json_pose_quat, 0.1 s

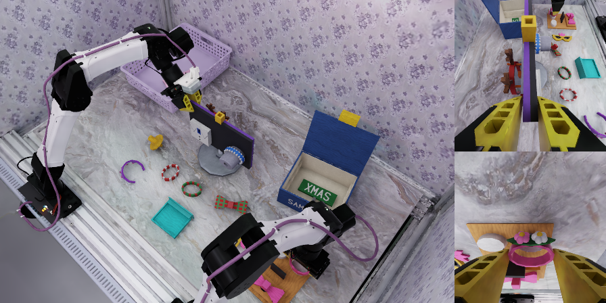R 311 -395 42, -6 0 -100, 0 -100 0, 60. L 430 112 175, 0 -70 -71, -100 -3 3, 18. Camera -68 -481 1057, 42 38 -82, 67 -74 -1
{"right": {"position": [0.311, -0.395, 0.042], "rotation": [0.000, 1.000, -0.002, -0.029], "gripper": 0.060}, "left": {"position": [0.430, 0.112, 0.175], "rotation": [0.273, 0.668, -0.640, 0.264], "gripper": 0.018}}

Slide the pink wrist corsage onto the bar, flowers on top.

{"right": {"position": [0.311, -0.395, 0.058], "rotation": [0.002, 1.000, -0.002, -0.017], "gripper": 0.020}, "left": {"rotation": [0.274, 0.668, -0.640, 0.264]}}
